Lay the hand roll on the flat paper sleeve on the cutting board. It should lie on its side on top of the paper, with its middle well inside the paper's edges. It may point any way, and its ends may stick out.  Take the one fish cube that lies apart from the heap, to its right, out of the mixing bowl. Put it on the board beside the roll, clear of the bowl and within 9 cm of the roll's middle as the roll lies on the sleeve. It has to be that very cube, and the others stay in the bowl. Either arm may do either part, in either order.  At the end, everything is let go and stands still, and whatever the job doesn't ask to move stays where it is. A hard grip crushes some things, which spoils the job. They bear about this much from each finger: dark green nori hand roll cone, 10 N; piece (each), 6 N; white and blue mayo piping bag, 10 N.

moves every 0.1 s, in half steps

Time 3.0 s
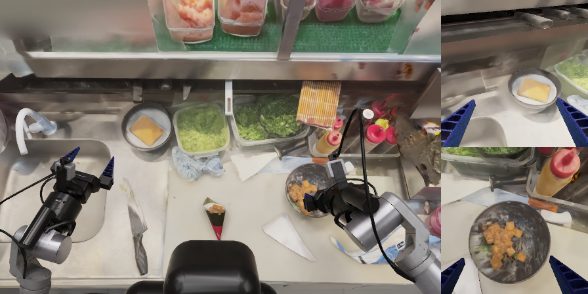C566 R572754328487583554597499526104e614695238 L413749353526522594596502473104e388761230

R498500502e498496504
R492500505496502498500e497486516
R483498511494502498500e493474537
R473498518492502497500e488464551
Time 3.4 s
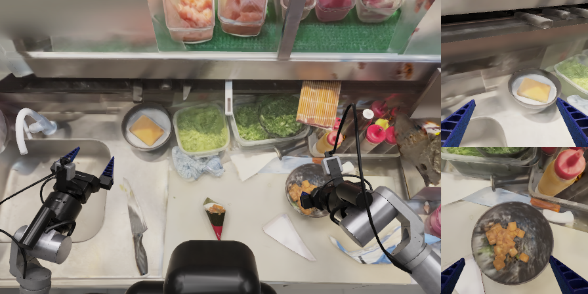C566 R569754330488585552597499525104e613691243 L413749353526522594596502473104e388761230

R462500521490504497500e481456568
R448506522486504497500e472454582
R433512521484504497500e461456595
R417518518484504497500e450462602
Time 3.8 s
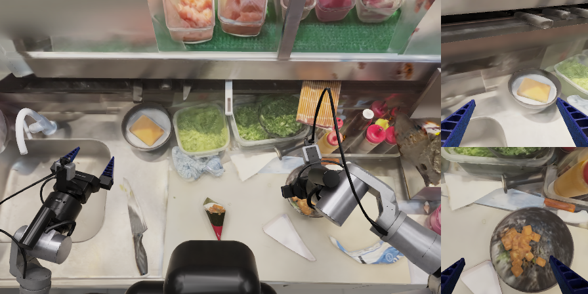C566 R557756334491590543598499521104e606682261 L413749353526522594596502473104e388761230

R403526512482504499500e440470607
R388536501480504502500e430482608
R379542489478504502500e422494606
R374548476478502502500e415506599
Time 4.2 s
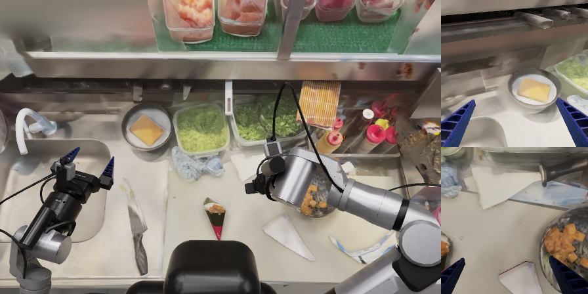C566 R533763333492595529598503517104e591679282 L413749353526522594596502473104e388761230

R375550464478502504500e415516589
R380548453476502504500e416524577
R388544447478502504500e421530564
R401538445480502504500e430530552
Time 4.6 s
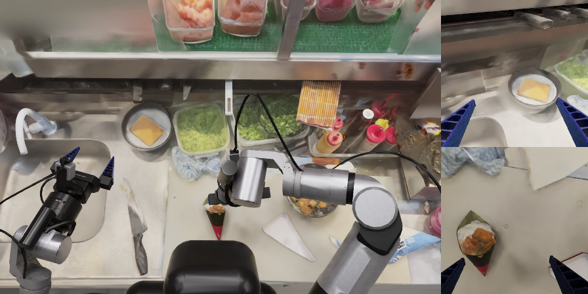C566 R511772325490598515599507515104e576683297 L413749353526522594596502473104e388761230

R420532448482502503500e441528539
R443522460486502503500e458522525
R466514475492500501500e475514514
R487504491e490506505
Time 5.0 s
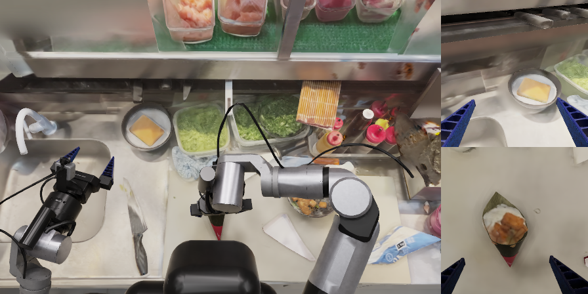C566 R499777316489599506599510513104e566687303 L413749353526522594596502473104e388761230

hold
hold
hold
hold
R498512502500502500460
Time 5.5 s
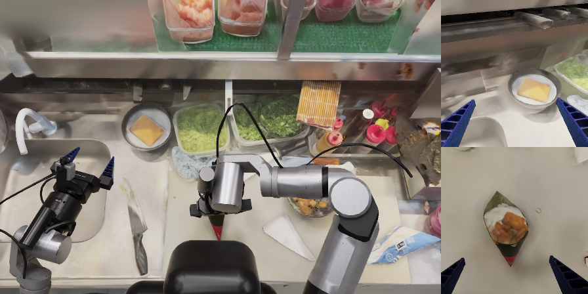C566 R499778316489599506599510513097e566688303 L413749353526522594596502473104e388761230

R498522502500502500460
R498526500500500500473
R500524500500500500492
R500522498
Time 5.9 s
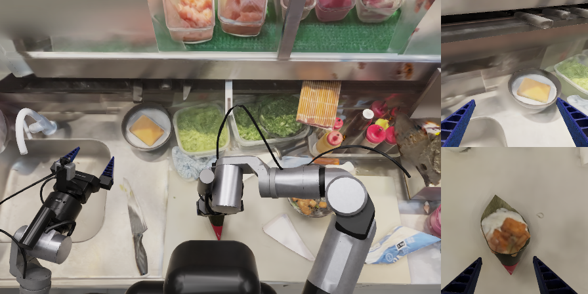C566 R498782316489599506599510512064e565690304 L413749353526522594596502473104e388761230

R500520498
R498516498
R500516500
R500514500
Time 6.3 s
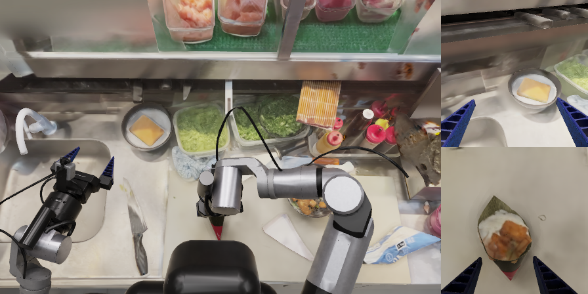C566 R498785316489599506599510512064e565691305 L413749353526522594596502473104e388761230

R500514500
R498514500
R500512500
R500510498
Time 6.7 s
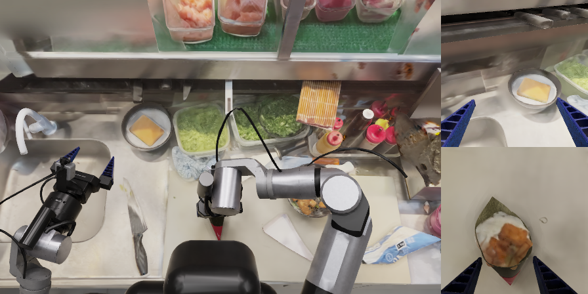C566 R498787317489599506599510512064e564692305 L413749353526522594596502473104e388761230

R500510500
R500512500
R500510500
R500510498
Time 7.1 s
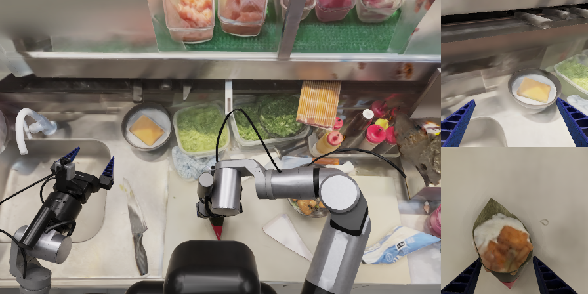C566 R498789317489599506599510512064e564693305 L413749353526522594596502473104e388761230

R498510500
R500510498
R500510500
R500510498
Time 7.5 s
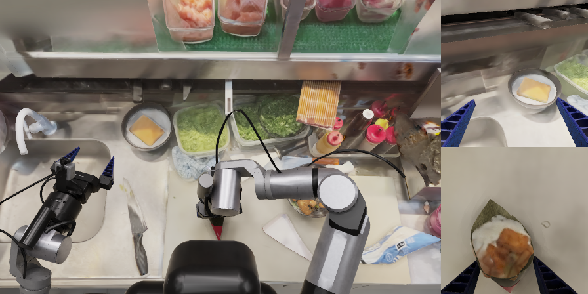C566 R498790317489599506599510512064e564694306 L413749353526522594596502473104e388761230

R500510498
R500508500
R500506500
hold
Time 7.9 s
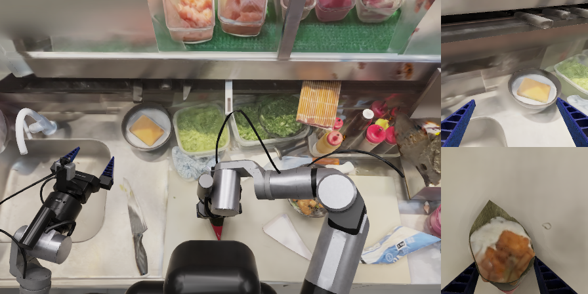C566 R498791317489599506599510512064e563695306 L413749353526522594596502473104e388761230

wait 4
R500500500500502500495
R500500500500502500495
R500500500500500500494
R500500500500500500494
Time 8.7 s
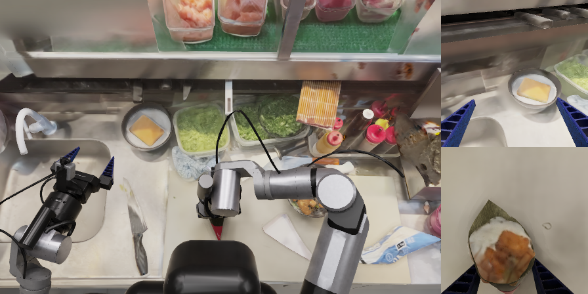C566 R498791317489599506599510512057e563695306 L413749353526522594596502473104e388761230

R500500498500500500494
R500500498500500500494
R500500500500500500494
R500500500500500500494
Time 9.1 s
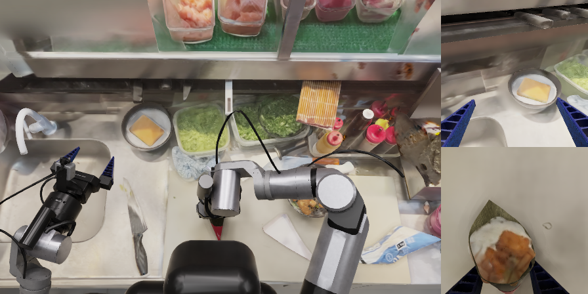C566 R497791317489599506599510512051e563695306 L413749353526522594596502473104e388761230

R500500500500500500494
R500500500500500500495
R500500500500500500495
R504484500500500500507
R508468497
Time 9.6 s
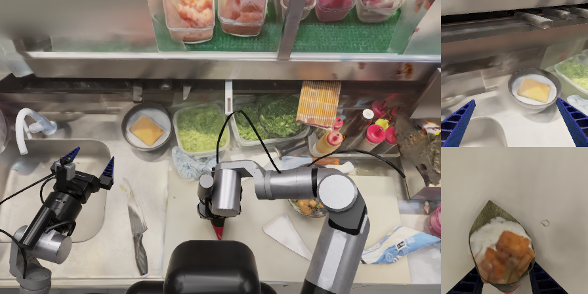C566 R498790316489599505599510512050e565694305 L413749353526522594596502473104e388761230

R530450496
R549444490
R565442489
R569440485
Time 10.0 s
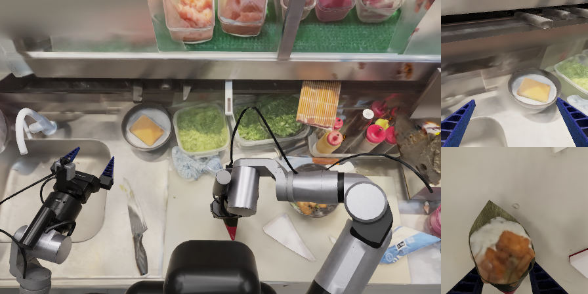C566 R508781314489599505599510512050e574688300 L413749353526522594596502473104e388761230

R569442487
R565444487
R536466493
R508488499
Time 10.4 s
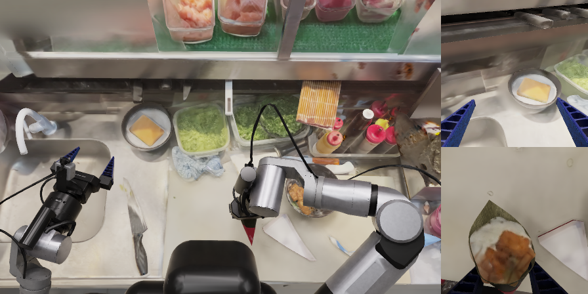C566 R520771312489599505599510511050e586684291 L413749353526522594596502473104e388761230

R496496500
R496496502
R498496502
R498496502
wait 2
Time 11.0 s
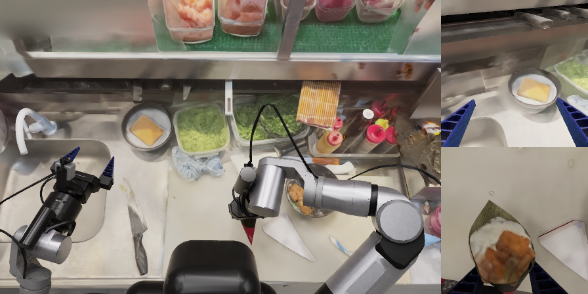C566 R520771312489599506599510512050e587684290 L413749353526522594596502473104e388761230

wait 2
R518510503e513504491
R562534501e546514468
R614564489e575524438
R634578468e586526417
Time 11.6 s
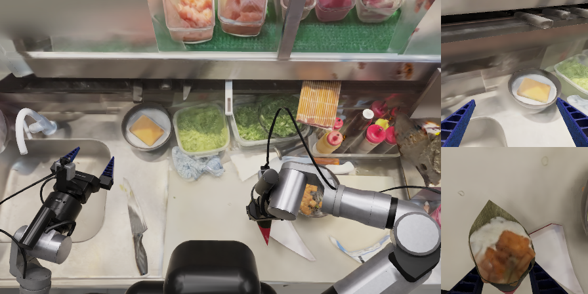C566 R536778312489599507599510513050e596686283 L413749353526522594596502473104e388761230

R619572451e572522416
R575548454e544514440
R528522474e516506475
R505506492
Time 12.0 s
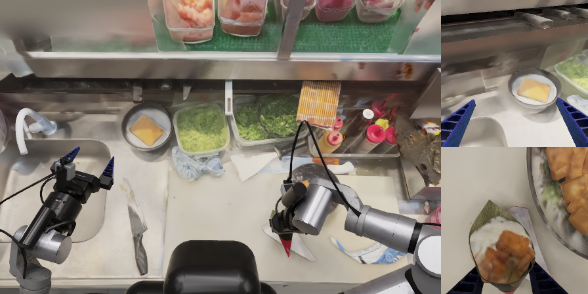C566 R548786306489599506599510512050e605689272 L413749353526522594596502473104e388761230

R500504498
R502504498
R502502498
R502502498
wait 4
R500504500
R500506500
R500508500
R498508500
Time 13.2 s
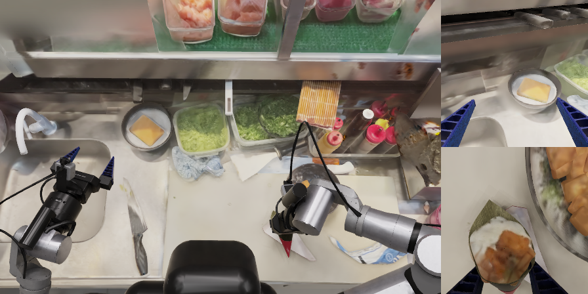C566 R549787306489599506599510512050e605690272 L413749353526522594596502473104e388761230

R498508498
R498508500
R500508498
R500508500
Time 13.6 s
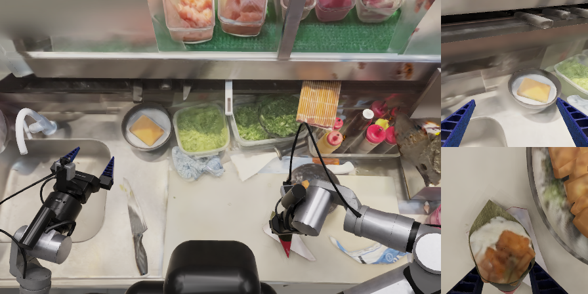C566 R549789305489599506599510512050e604690273 L413749353526522594596502473104e388761230

R500508500
R498508500
R498506500
hold
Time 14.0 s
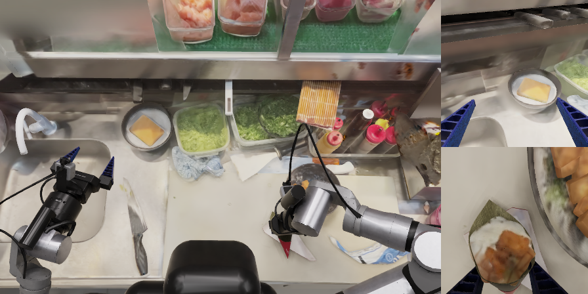C566 R549790305489599506599510512050e604690273 L413749353526522594596502473104e388761230

hold
hold
hold
R500500500500500500514
R500500500500500500513
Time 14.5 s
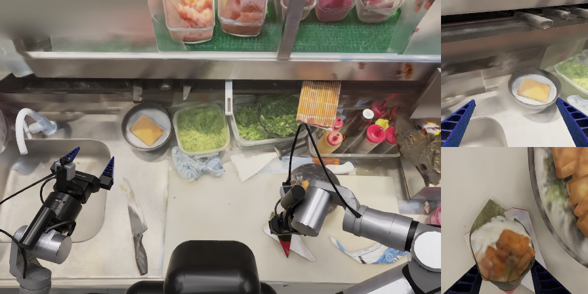C566 R549790306489599506599510512058e604690273 L413749353526522594596502473104e388761230

R500500500500500500508
hold
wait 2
R500468500
R500434500
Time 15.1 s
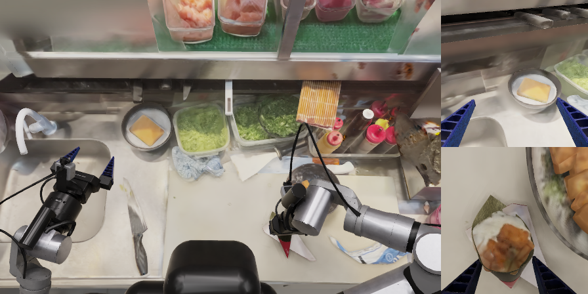C566 R549786305489599505599510511062e604689272 L413749353526522594596502473104e388761230

R498404506502512498500
R498394504500524496500
R499434508500516498500
R499478508
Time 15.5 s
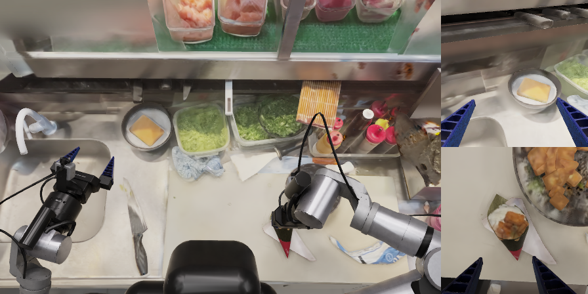C566 R549771305491599505600509500062e605685268 L413749353526522594596502473104e388761230

hold
hold
hold
R502498504500502498500e498500502
R509498511498514496500e496500506
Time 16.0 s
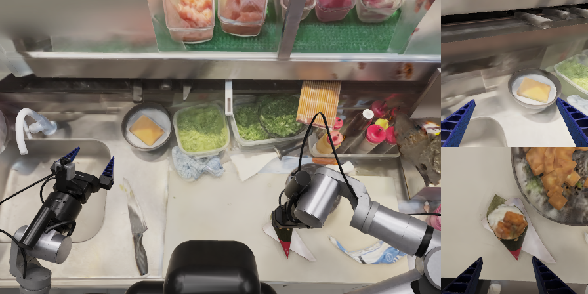C566 R549771306492600505600508497062e604685269 L413749353526522594596502473104e388761230

R518500523496528496500e495502510
R526502530494542494500e493504515
R537502535489556493500e492504521
R543502541489564491500e488506525
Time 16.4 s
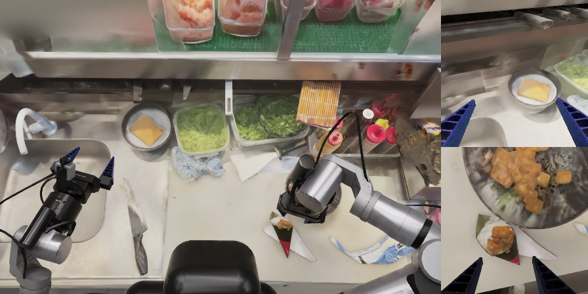C566 R555771313498600501593502464062e603685273 L413749353526522594596502473104e388761230

R547504542487572487500e486508529
R549504540487576487500e484510531
R551504538487580485500e486512529
R553504534487582485500e484512529
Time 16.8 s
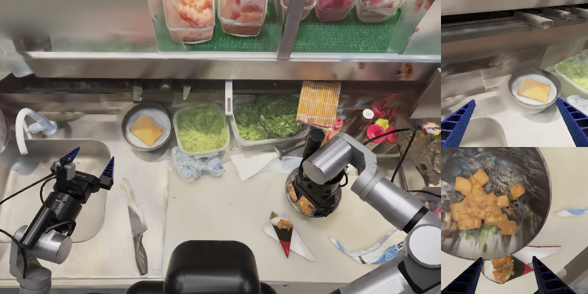C566 R565771321506599490558489419062e600687279 L413749353526522594596502473104e388761230

R551504532489580485500e484512529
R550504526489578483500e484514527
R544504519489572483500e484514527
R539504515489564485500e484514523
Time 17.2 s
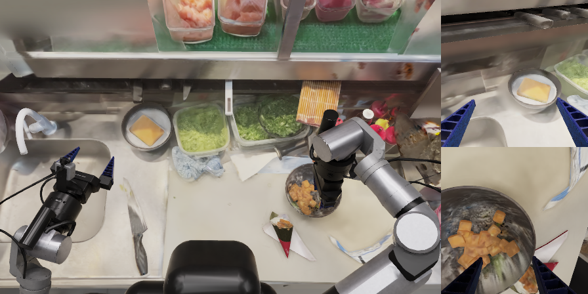C566 R574771326509597478505478403062e596690284 L413749353526522594596502473104e388761230

R533504511491556487500e486512521
R527502508493548489500e489510517
R520502504493534490500e493508513
R512502501496520494500e495506508
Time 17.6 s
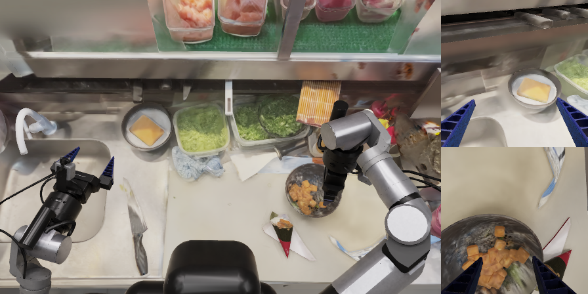C566 R579771328509595471475474407062e594692287 L413749353526522594596502473104e388761230

R506502500498508498500e498502502
R502502498
hold
hold
hold
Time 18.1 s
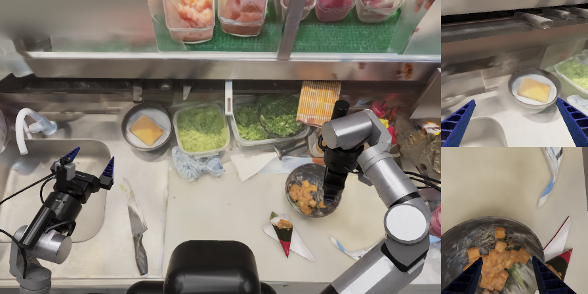C566 R579772328509595470472474408062e594692288 L413749353526522594596502473104e388761230

R502512498500500500460
R502524498500500500460
R504532498500502498474
R504520498500502498493
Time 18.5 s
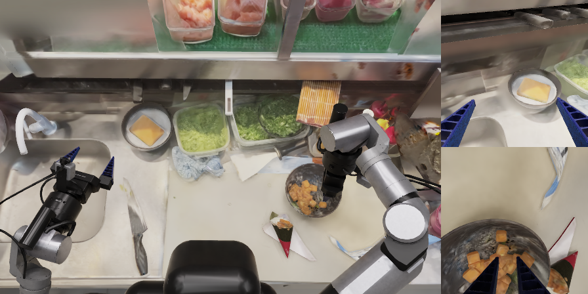C566 R579776327509595470471474408023e594693288 L413749353526522594596502473104e388761230

R502518498
R502522500
R504526498
R504522498502502500500
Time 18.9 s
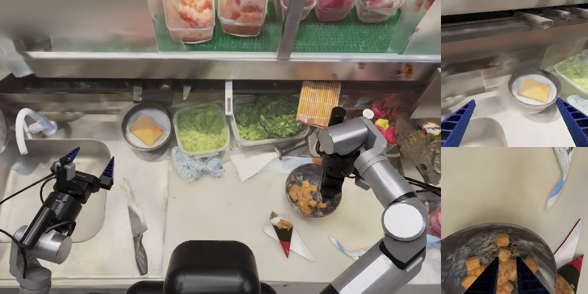C566 R580780327509595471471474408023e594695288 L413749353526522594596502473104e388761230

R502520498
R504518498
R504516498
R502514498
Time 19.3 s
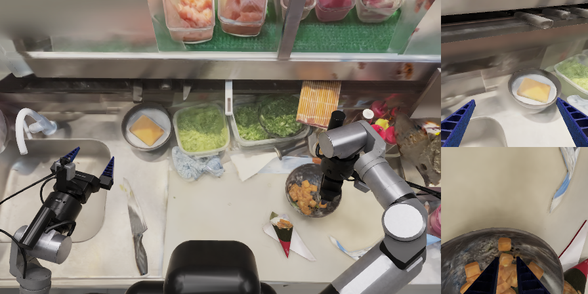C566 R580783327509595471470475408023e595696288 L413749353526522594596502473104e388761230

R502514500
R502514500
R502510500
R502510500
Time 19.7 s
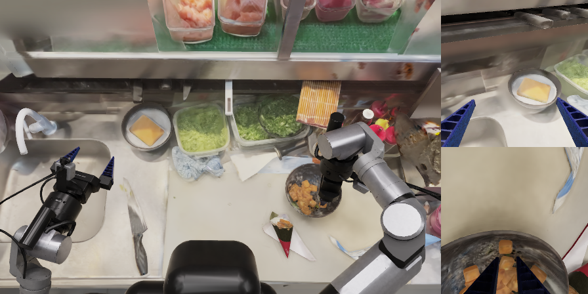C566 R580785327509595471470475408023e595696288 L413749353526522594596502473104e388761230

R502510500
R504510500
R502510500
R502510500
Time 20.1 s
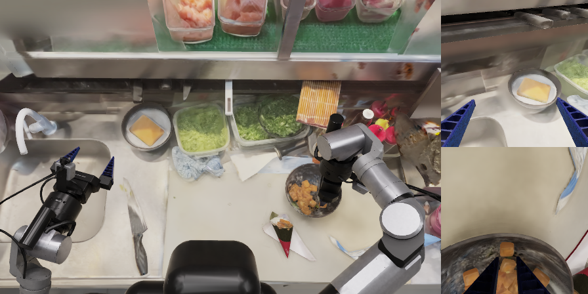C566 R580787327509595471470475408023e595697288 L413749353526522594596502473104e388761230

R502508500
R502508500
R502510500
R504510500
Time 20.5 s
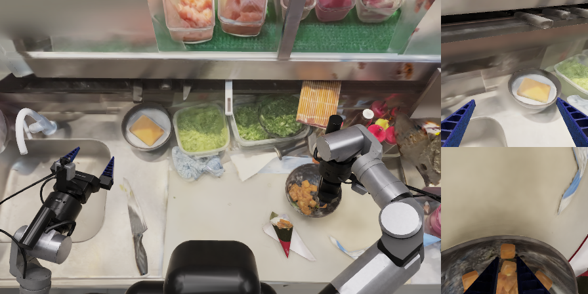C566 R580788327509595471470475408023e595698289 L413749353526522594596502473104e388761230

R504510500
R502510500
R502508498
R502504500
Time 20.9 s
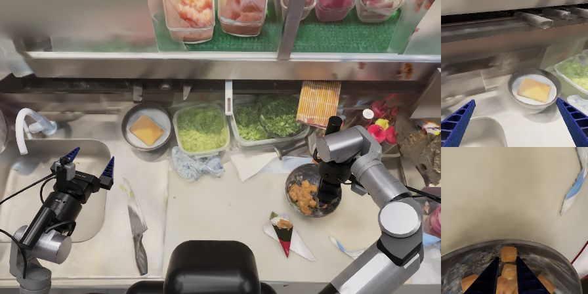C566 R580790327509595471470475408023e595698289 L413749353526522594596502473104e388761230

hold
hold
hold
R502500500500500500486
R502500500500500500486
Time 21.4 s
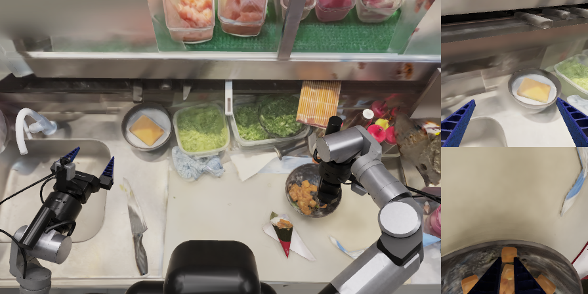C566 R580790327509595471470475408017e595698289 L413749353526522594596502473104e388761230

R502500500500500500492
hold
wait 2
R500488498
R498474498
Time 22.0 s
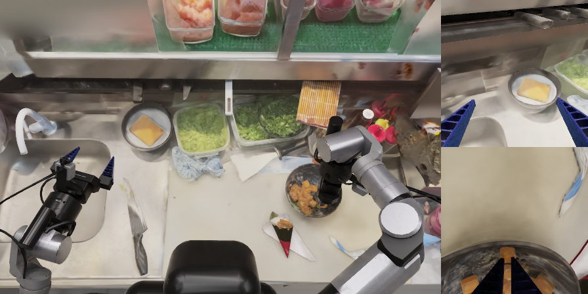C566 R581789326509595471470475408011e595698288 L413749353526522594596502473104e388761230

R483458493502496502500
R471450486504492506500
R454446473507482513500
R443446464511476517500
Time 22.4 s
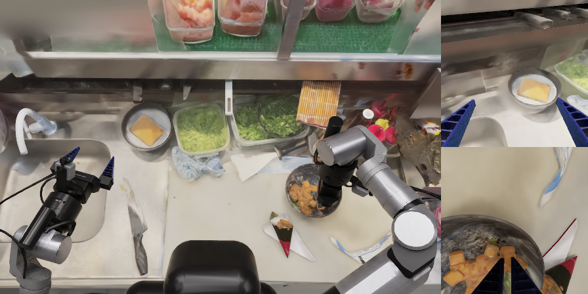C566 R575779322505597475479476405011e598693283 L413749353526522594596502473104e388761230

R439446463513474517500
R439448463511474517500
R437446463511474517500
R437444461511476517500
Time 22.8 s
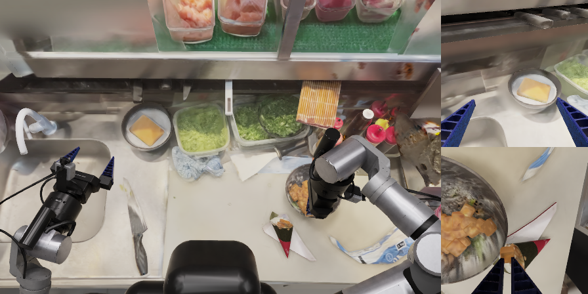C566 R564770315498598482496482402011e603688274 L413749353526522594596502473104e388761230

R462466477507486510500
R488490495502496502500
hold
hold
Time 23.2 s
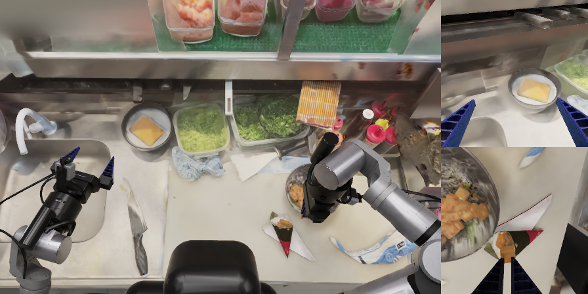C566 R560766312495599484503484401011e604687272 L413749353526522594596502473104e388761230

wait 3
R490504497e500500500
R465522485504498500500e496502506
R433540465504494500500e495504514
R413550441502490502500e492508521
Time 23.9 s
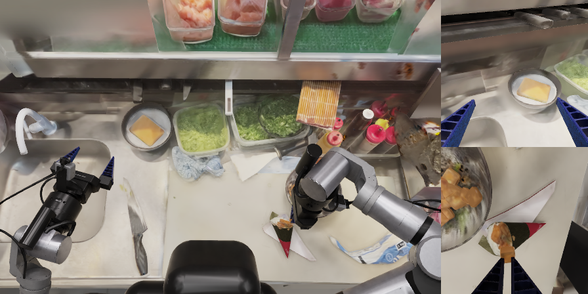C566 R550771308496599487504487401011e603687274 L413749353526522594596502473104e388761230

R410546427500490506500e492508521
R422536424499492508500e493508517
R449522444498494506500e495506510
R480508473e498502504
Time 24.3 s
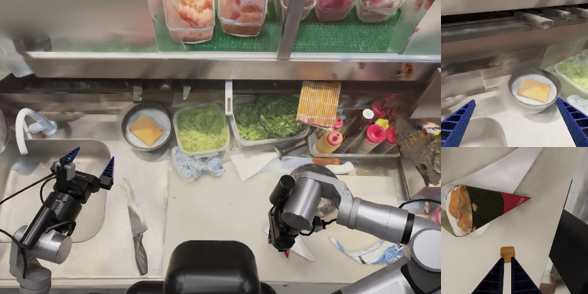C566 R537777296492599487508487401011e602689277 L413749353526522594596502473104e388761230

R498502494
hold
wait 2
R500514498
R500524498
